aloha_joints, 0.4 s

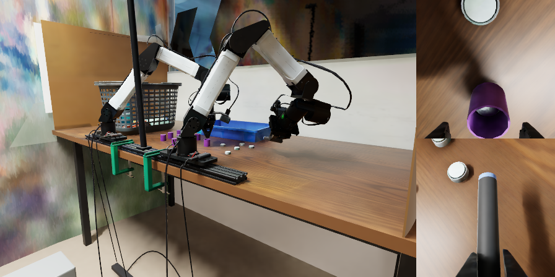R joints -42 121 78 -61 -46 -93, 323 -381 63, 36 64 -68, 76 -62 -19, 14. L joints -54 130 105 -63 1 -1, 257 -110 55, 1 -2 -100, -81 -58 0, 40. Camera -519 -792 242, 74 64 -20, 66 -75 0
[-0.950, 2.268, 1.829, -1.106, 0.010, -0.012, 0.40, -0.736, 2.104, 1.353, -1.065, -0.794, -1.626, 0.14]

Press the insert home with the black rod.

[-0.891, 2.046, 1.690, -1.107, 0.007, 0.011, 0.40, -0.662, 1.920, 1.280, -1.054, -0.771, -1.224, 0.00]
